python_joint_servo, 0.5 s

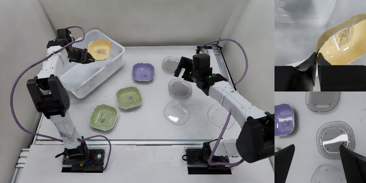R joints 15 79 57 -15 8 27, 384 -211 182, 80 6 -59, -14 -95 -29, 83. L joints 7 114 105 -51 15 -69, 486 291 186, 51 -20 -84, 80 -25 54, 5. Camera -124 22 856, 51 2 -86, 0 -100 -2
right.servo_j([0.254, 1.379, 0.995, -0.257, 0.134, 0.475])
right.gripper.move(0.083)
left.servo_j([0.126, 1.992, 1.826, -0.892, 0.265, -1.197])
left.gripper.move(0.005)

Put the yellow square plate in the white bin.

left.servo_j([0.119, 2.188, 1.840, -0.777, 0.121, -1.246])
left.gripper.move(0.000)
